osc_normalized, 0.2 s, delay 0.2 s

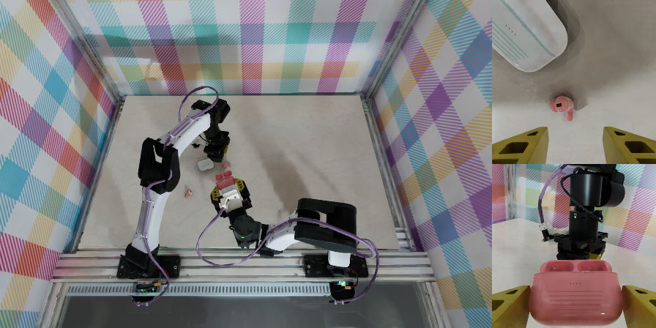R 218 46 166, 94 34 1, 33 -93 17, 60. L 401 78 55, -7 -16 -98, 95 -31 -2, 37. Camera -150 -24 942, 50 1 -87, 0 -100 -1

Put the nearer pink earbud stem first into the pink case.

[-0.003, -0.002, 0.003, -0.004, 0.000, -0.003, 0.59, 0.000, -0.001, 0.004, 0.000, 0.000, 0.000, 0.19]
